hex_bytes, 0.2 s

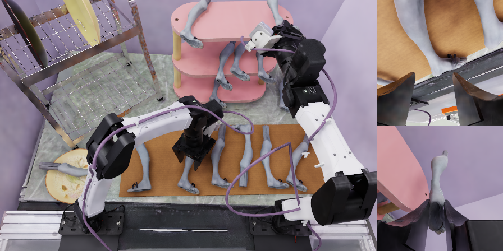R 276 511 640, -22 -10 97, 42 -91 0, 21. L 25 858 371, 9 99 -9, 84 -13 -54, 57. Camera 944, 2 86 52, 100 -3 0

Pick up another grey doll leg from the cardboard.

7C18208268057AF814FFF80981583080C7ED7C359B
